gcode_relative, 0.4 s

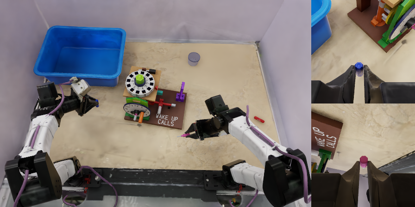R 174 -149 79, 10 35 -93, -96 -20 -18, 11. L 283 245 146, 57 -72 -39, -78 -62 0, 13. Camera -158 -1 963, 47 0 -88, 2 -100 2

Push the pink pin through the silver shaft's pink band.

T1 G91 G1 X8.3 Y44.1 Z48.8 A-5.6 B-17.9 C29.3 S0.0
T2 G91 G1 X0.0 Y0.0 Z0.0 A0.0 B0.0 C0.0 S0.0
